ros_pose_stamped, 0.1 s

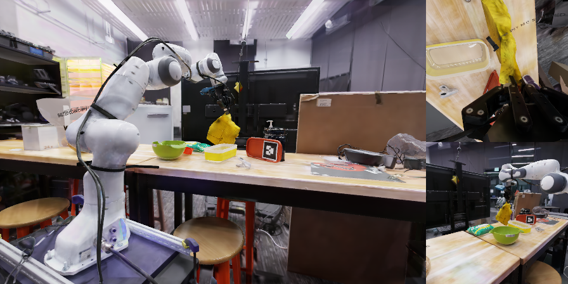R 743 -107 263, 16 -25 -96, 97 -14 20, 9. Camera -382 -568 234, 89 44 -13, 45 -89 1
pose: {position: {x: 0.7434, y: -0.1070, z: 0.2629}, orientation: {x: 0.755, y: 0.638, z: -0.019, w: 0.149}}
gripper: {position: 0.0095}

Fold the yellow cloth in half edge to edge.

pose: {position: {x: 0.7435, y: -0.1070, z: 0.2631}, orientation: {x: 0.755, y: 0.638, z: -0.019, w: 0.149}}
gripper: {position: 0.0002}
